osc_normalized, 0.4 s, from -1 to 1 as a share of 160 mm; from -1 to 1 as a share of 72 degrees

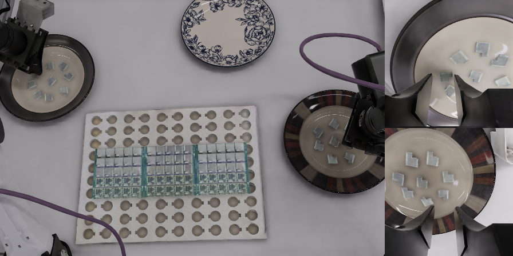R 268 -247 72, 28 -14 -95, -34 -94 3, 30. L 466 458 33, 32 -12 -94, -43 -90 -3, 31. Camera -2 5 854, 36 9 -93, 4 -100 -8

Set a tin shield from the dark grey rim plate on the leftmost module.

[0.000, 0.000, 0.000, 0.000, 0.000, 0.000, 0.33, 0.001, 0.001, -0.009, 0.000, 0.000, 0.000, 0.29]
